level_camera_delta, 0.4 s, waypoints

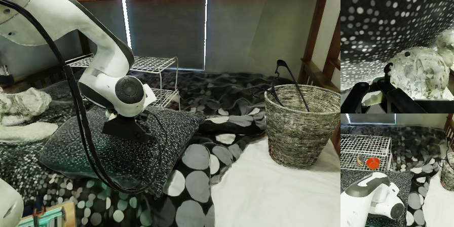R -186 407 749, -23 62 75, -94 -34 -1, 74. Camera 617, -2 47 88, 100 5 0

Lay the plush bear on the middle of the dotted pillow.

R509498503501501500514
